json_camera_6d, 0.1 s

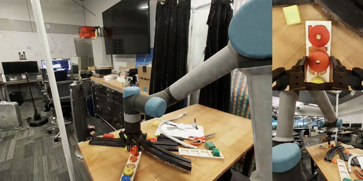R -13 281 686, 2 97 26, 97 4 -23, 35. Camera 524, -2 -97 -25
{"arm": {"position": [-0.013, 0.281, 0.686], "rotation": [0.231, -0.254, 0.939, 0.973, 0.039, -0.228], "gripper": 0.035}}

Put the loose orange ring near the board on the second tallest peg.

{"arm": {"position": [-0.012, 0.288, 0.687], "rotation": [0.231, -0.253, 0.940, 0.973, 0.037, -0.229], "gripper": 0.000}}
